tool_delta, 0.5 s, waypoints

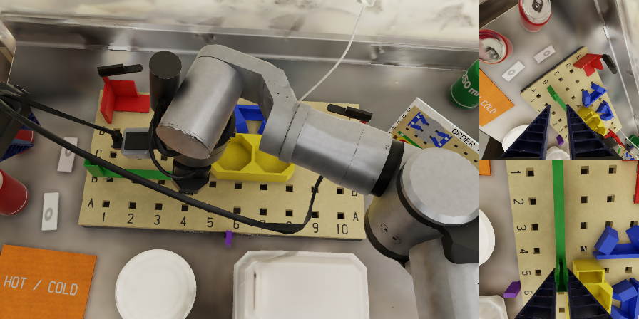R -60 748 249, -20 98 1, 4 -1 100, 15. L -279 618 256, 9 94 33, 53 -33 78, 24. Camera 857, 3 94 34, 100 -3 0

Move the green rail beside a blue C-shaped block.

R495498517500500500485 L500500500500500500499
